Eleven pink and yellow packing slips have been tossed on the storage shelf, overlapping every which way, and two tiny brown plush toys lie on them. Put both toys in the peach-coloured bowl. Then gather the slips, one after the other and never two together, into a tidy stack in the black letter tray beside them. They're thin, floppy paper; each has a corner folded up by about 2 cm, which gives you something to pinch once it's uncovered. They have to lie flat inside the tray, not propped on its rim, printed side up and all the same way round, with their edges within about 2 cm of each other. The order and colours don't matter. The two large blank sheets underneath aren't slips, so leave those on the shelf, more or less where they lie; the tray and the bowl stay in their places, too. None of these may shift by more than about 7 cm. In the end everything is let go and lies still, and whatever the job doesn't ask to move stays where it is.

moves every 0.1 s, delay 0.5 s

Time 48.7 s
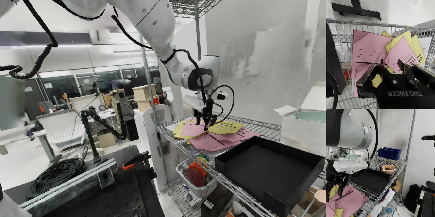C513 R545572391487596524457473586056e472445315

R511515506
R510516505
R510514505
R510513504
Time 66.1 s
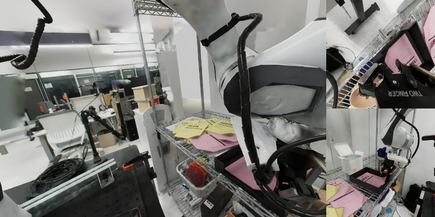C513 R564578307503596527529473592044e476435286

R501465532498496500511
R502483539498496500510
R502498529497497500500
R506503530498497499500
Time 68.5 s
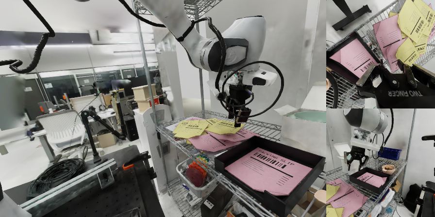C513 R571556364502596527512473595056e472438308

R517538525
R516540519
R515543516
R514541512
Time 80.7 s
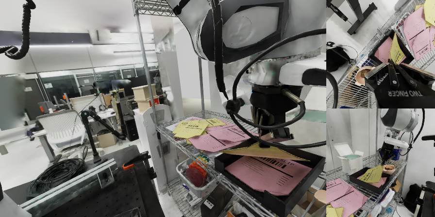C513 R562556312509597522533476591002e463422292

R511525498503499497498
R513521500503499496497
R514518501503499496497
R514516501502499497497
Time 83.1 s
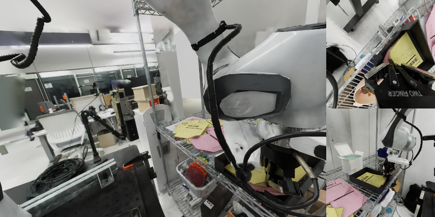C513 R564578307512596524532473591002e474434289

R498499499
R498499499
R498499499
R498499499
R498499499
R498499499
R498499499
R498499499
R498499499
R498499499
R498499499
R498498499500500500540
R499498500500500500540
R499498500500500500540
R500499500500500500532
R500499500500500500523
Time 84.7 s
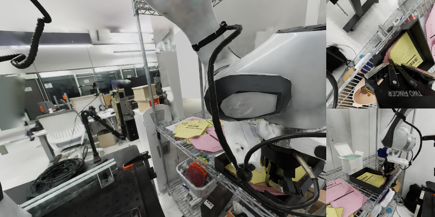C513 R563578308512596524532473591002e475434289

R500500500500500500514
R500500500500500500505
hold
R500483500
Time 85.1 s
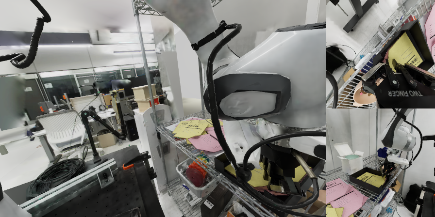C513 R563578308512596524532473591030e474434289

R500467500
R497449508500496500500
R492437516500492502500
R484449529499490502511
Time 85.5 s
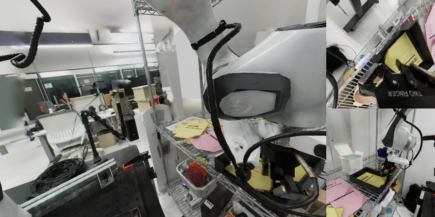C513 R563578308512596524532473591045e474433289

R479465537499490503511
R475483542498490503510
R479496533498493503500
R481501533498493503500
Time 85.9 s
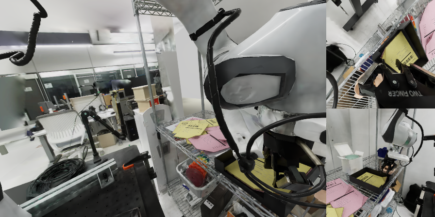C513 R564567309513596525529472592045e470428289

R483501535498493502500
R483499540498492502500
R486498533498494502500
R486498536498494502500
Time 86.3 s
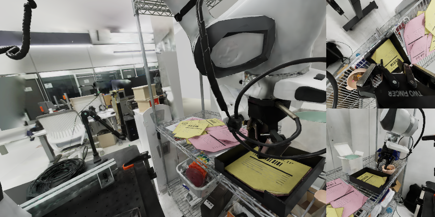C513 R559557320510596527520472594056e463422292

R485499537498494502500
R483499541499493502500
R486499534499494502500
R486500535499493502500
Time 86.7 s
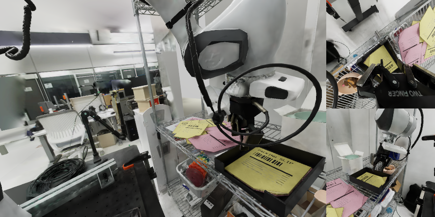C513 R554558332506596527512472595056e462421296

R486500536498493502500
R485501541498492502500
R489500535498494502500
R490501538499494502500
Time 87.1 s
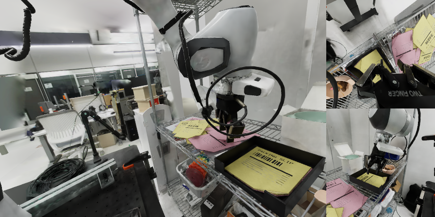C513 R549558344504596528506472596056e460421299

R491502539499493502500
R491504544499492502500
R494505537499494502500
R495509539498495501500
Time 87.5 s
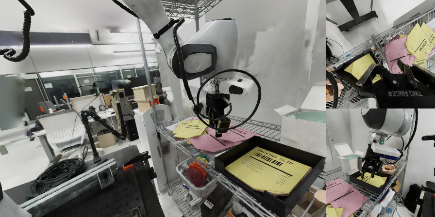C513 R545558353501596527499473596056e459421301

R495512541498496501500
R493513546498496502500
R496512539499497502500
R498521537
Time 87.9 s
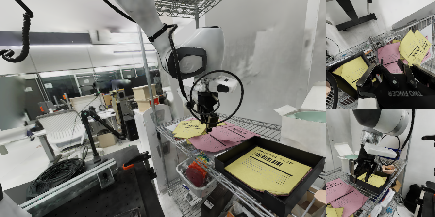C513 R539557365499596528492472596056e458422305

R499529535
R501532532
R504538528
R507539523
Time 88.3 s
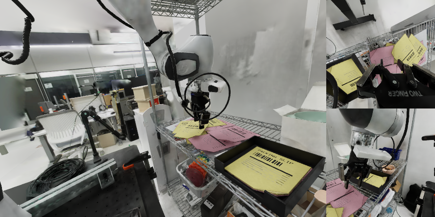C513 R535558375497596528488472595056e458424309

R510538518
R511530513
R511526513
R510522512
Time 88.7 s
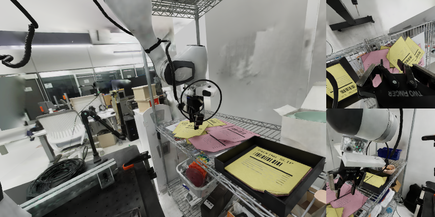C513 R532565383495596527487472595056e461428313

R509520513
R508519512
R508519512
R507516511
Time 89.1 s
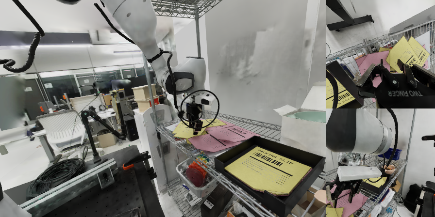C513 R532572384495596527488473595056e463433316

R507516511
R507516511
R507515510
R507513510
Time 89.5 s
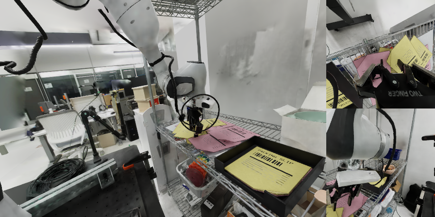C513 R532576385495596527488473595056e465436317

R507511509
R507509509
R507508508
R507508508
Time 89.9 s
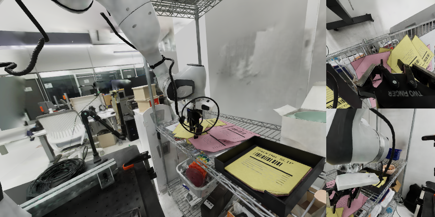C513 R532577386495596527487473595056e465437318

R506508507
R504507505
R503504503
R502501501
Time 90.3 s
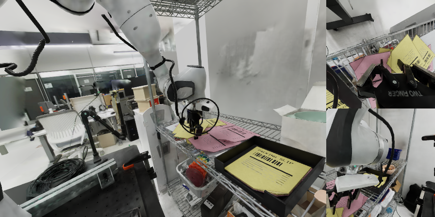C513 R533578386495596527487473595056e466438319

hold
R500498499
R499498498
R498498498
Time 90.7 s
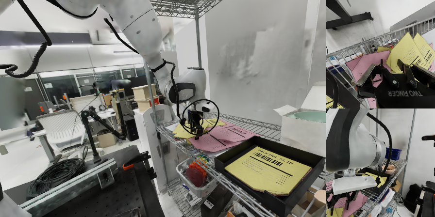C513 R534581388496596527488473596056e467441319

R498498498
R498498498
R498498498
R498498498
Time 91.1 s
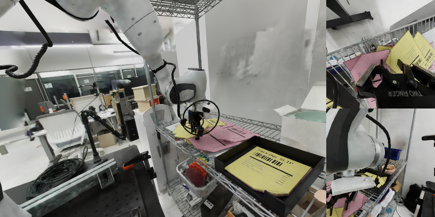C513 R535580389496596527488473596056e467441320

R498498498
R498498498
R498498498
R498499498
R498499498
R498499498
R498499498
R499499498
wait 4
R500500500500500500460
R500500500500500500460
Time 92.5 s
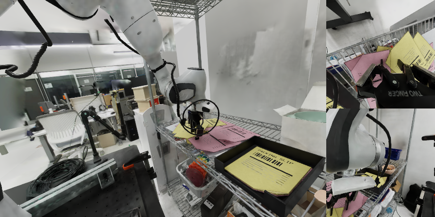C513 R534580388496596527488473596056e467441319

R500500500500500500460
R500500500500500500460
R500500500500500500465
R500500500500500500474
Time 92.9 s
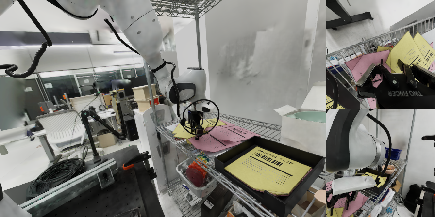C513 R534580388496596526488473596049e467440319

R500500500500500500484
R500500500500500500493
hold
hold
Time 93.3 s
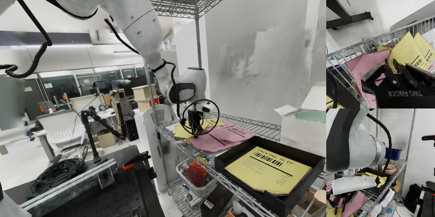C513 R534580388496596526488473596016e467440319

R500488502
R500475504
R502454507500501500497
R503437508
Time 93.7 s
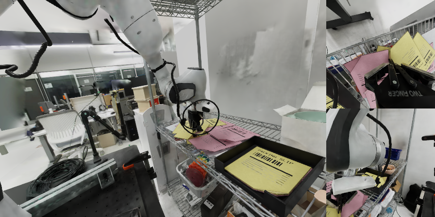C513 R534580388496596526488473596002e467440319

R506426509499503500497
R508421508498503500497
R512422507498504499497
R517424507499505499497
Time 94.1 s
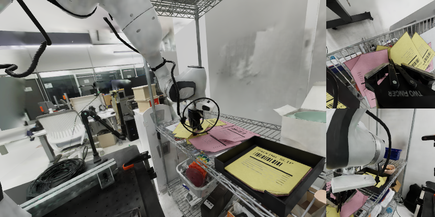C513 R535576389496596527488473595002e465437318

R523427508499506499497
R528430508499506500497
R531436509499506500497
R533441509500506500497
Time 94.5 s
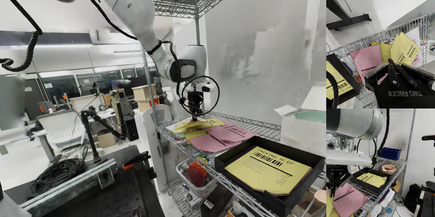C513 R537553391496596527490473596002e459428315

R532451510500505500497
R530459510499504500497
R522476509
R516490510
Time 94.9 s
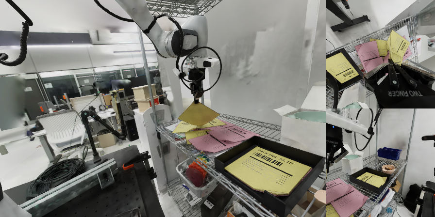C513 R545528392498596527496473596002e454422312

R512501510
R510507509
R509508509
R509506509
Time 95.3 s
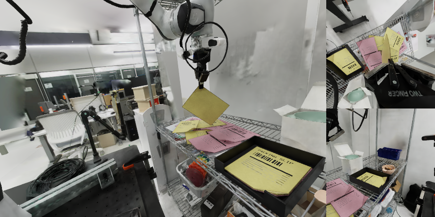C513 R550515392499596527500473596002e454421311

R508504509
R506501508
R503499505
R501498503
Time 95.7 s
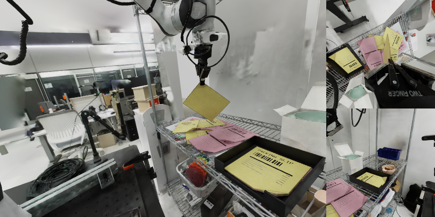C513 R551514392499597526500474597002e455422311

R499498500
R498498499
R498499498
R498500498
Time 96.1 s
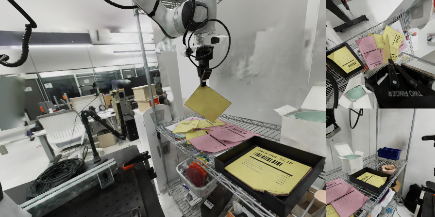C513 R553516394499597526500474597002e456424313

R498500498
R498500498
R498500498
R498500498
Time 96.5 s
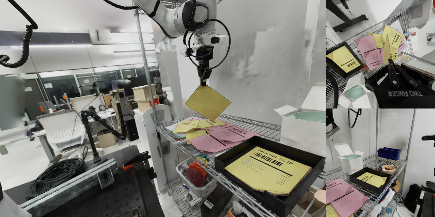C513 R553515395499597526500474597002e456424313

R498500498
R498500498
R498500498
R498500498
R498499498
R499499499
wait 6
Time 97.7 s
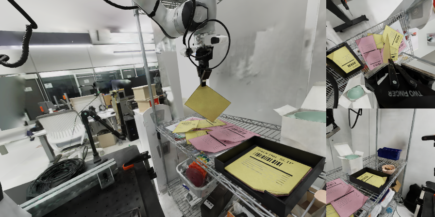C513 R553515395499597526500474597002e456424313

R507500487501504500498
R514501473501507500498
R514500473501507500498
R516500468501508501498
R515500467502510501498
R516501463502511501498
R512501473503509501498
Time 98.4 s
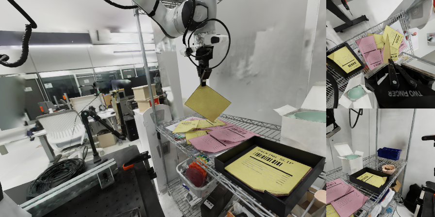C513 R554515392499597525502475597002e456423312

R512501472503509501498
R513501471503510502498
R516501466503511502498
R513501474504509501498
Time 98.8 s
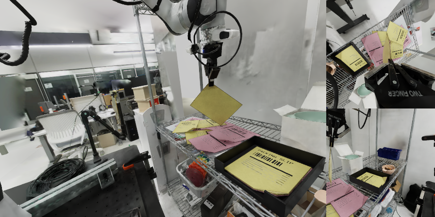C513 R560516380501597524511476596002e457422309

R513502472504509501498
R513503471504508501498
R514504466503508501498
R512503474503506501498
